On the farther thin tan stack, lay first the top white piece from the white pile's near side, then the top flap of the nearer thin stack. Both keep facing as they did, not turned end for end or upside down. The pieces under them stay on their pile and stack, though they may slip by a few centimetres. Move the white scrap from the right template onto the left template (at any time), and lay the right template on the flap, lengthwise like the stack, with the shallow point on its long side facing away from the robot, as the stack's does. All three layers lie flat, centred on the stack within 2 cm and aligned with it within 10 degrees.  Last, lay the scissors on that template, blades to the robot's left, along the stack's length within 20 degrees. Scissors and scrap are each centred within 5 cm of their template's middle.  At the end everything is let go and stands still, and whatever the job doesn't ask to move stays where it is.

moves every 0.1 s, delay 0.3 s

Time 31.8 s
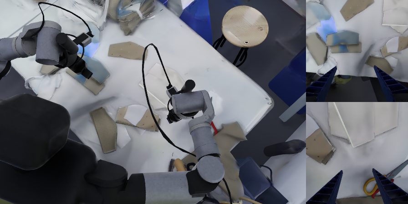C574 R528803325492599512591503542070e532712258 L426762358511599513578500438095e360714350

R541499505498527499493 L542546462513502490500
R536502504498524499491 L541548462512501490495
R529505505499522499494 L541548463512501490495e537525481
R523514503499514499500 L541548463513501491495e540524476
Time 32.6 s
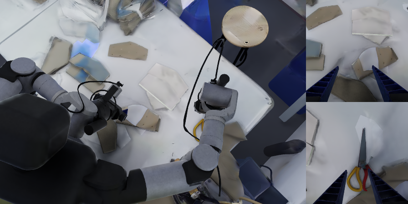C574 R556808328502600510599500483052e528717269 L463795331538578549580499439087e385732338

R501502501 L508527493
R501499502 L503514498
R500499502 L500505498
R499499502
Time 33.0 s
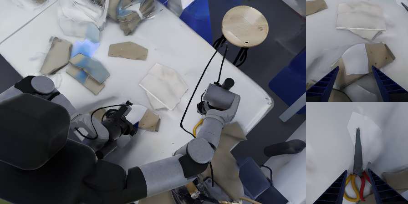C574 R558813328502600509598500481052e525720273 L470809325541574553580500440087e393740328

R499499502
hold
hold
R501502500 L501502501
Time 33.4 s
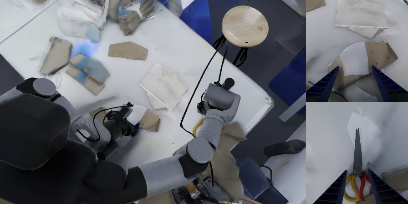C574 R558813328502600510598500481052e525720273 L470811325540574553580500440087e393741327

R501504499 L501504501
R501506498 L501506501
R501507498 L501505500
R500508498 L500504501
R499506499 L500503500
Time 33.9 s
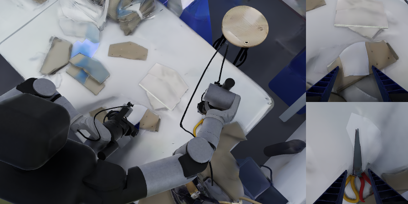C574 R558814328502599510598500481052e525720274 L471812325540574553580500440087e393741326

R500503499 L500503500
L501503500
L501504500
L500504500
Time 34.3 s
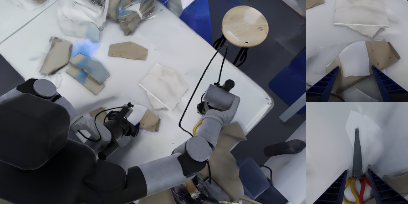C574 R558816328502599510598500481052e524721274 L471813325540574553580500440087e393741326

L500504500
L500500500
L500500500
hold
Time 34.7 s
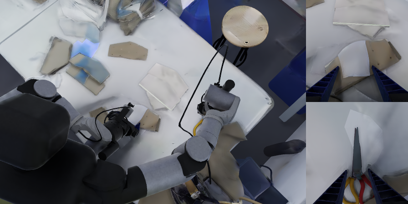C574 R558816328502600510598500481052e524721275 L471814325541574553580500440087e393742326

hold
R500500500500500500460 L500500500500500500475
R500500500500500500460 L500500500500500500475
R500500500500500500461 L500501500500500500485
R500500500500500500476 L500501500500500500488
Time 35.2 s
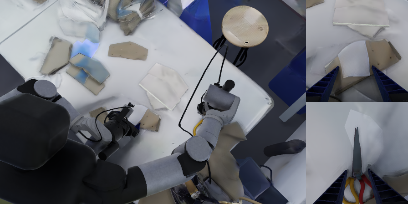C574 R558816328502600510598500481039e524721275 L471814325541574553580500440076e393742326

R500500500500500500476 L500500500500500500488
R500500500500500500476 L500500500500500500488
hold
hold
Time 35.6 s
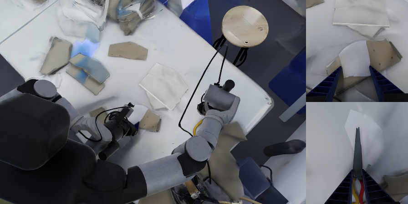C574 R558816328502600510598500481024e524721275 L471814325541574553580500440073e393741326

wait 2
R493498507 L500492500
R486495514 L500483500
R483480512 L500475507
R487467505 L499472513
R483467499500494500490 L497481527501501499490
R472474498500488500490 L496490537501502499490
R459486496500479500490 L493496549500502500490
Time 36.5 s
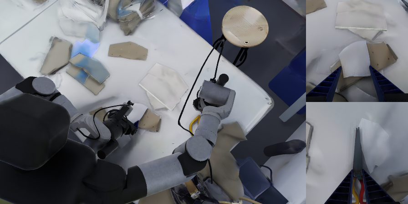C574 R553809331502600510598500481024e526719273 L470806327540575553580500440073e391738330

R452495496500472500490 L494496552
R448501494499470501490 L493497556501502499490e472491516
R449500494499470500490 L493498556e474492513
R449500494500470500490 L491499556500501500490
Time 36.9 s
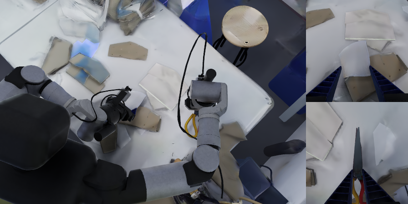C574 R538802331499599510600500508024e530714266 L468804345542575551578499437073e383733338

R448500494500470500490 L492498556
R449500494499471500490 L492497558501501500490
R448500495499470500490e494512507 L492497557501502500490
R448499496500470500490e493513509 L491497558501502499490e490493505
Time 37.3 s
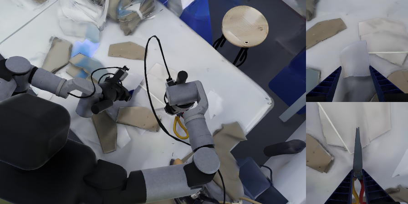C574 R518802329495599509587500549024e530715265 L465805367544575550575499434073e375729343

R447499495500471501490 L492497558e495495503
R448499495500470501490 L491499552501500500490
R449499496500470500490 L492498547
R458502496500475500490 L494502536501501500490
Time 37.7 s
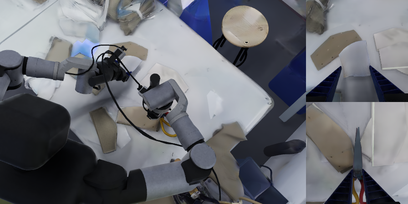C574 R496803327492600505559500581024e527719269 L462805388546575548573499431073e371724346

R465504497500478500490 L496507526
R477512497500486499490 L497516517
R482519498500493500490 L498522513
R491523498 L497522508
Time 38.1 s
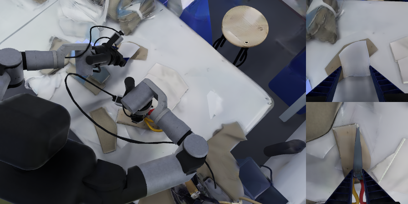C574 R479803326490599502524500597024e523723275 L459806403547574548572499430073e374723346

R495524497 L497517505
R499514498 L498509503
R500505498 L499504500
hold
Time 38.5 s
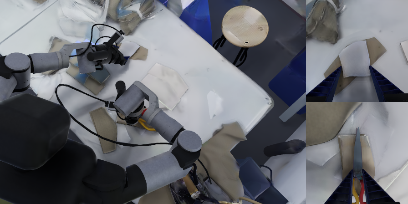C574 R474812326490599502518500598024e519727277 L459813407547574548572499431073e378726344

hold
hold
R500500500500500500520 L500499500500501500519
R500499500500500500520 L500499500500500500519
R500487499500500500517 L499486499500500500513
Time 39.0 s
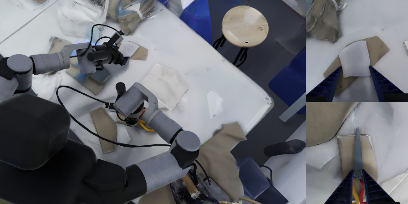C574 R474813325490599501518500598024e519728277 L459814407547574548572500431073e378727343

R501475499 L497473498
R503462500 L489462491
R505456498 L480462481
R505463498 L482471480
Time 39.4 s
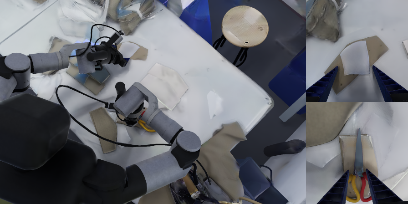C574 R474808325490599501518501598043e520726277 L457810406546574548572500431090e374724345

R504474499 L488480483
R502487499 L494491491
R501495500 L498497498e495503499
hold
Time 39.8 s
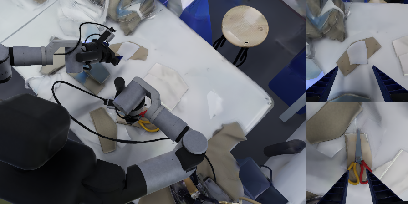C574 R475794323490599501518501598043e523720277 L450798400547574548572499431090e362718349

hold
hold
hold
hold
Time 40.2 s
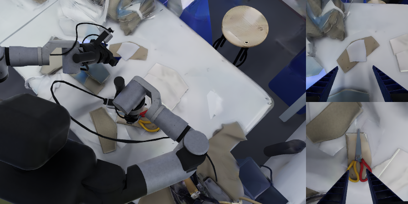C574 R475793324490599502518500598043e524719277 L450797400547574548572499431090e360718349

hold
hold
hold
hold
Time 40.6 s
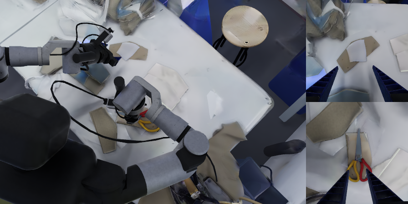C574 R475793323490599502518500598043e524718277 L450797400547574548572500430090e360718349

hold
hold
hold
hold
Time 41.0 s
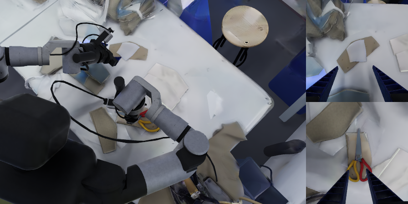C574 R475793323490599502518500598043e524718277 L450797400547574548572500430090e360718349

hold
hold
hold
hold
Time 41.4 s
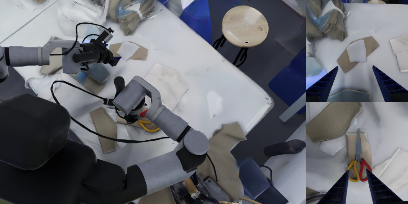C574 R475793323490599502518500598043e524718277 L450797400547574548572500430090e360718349

done
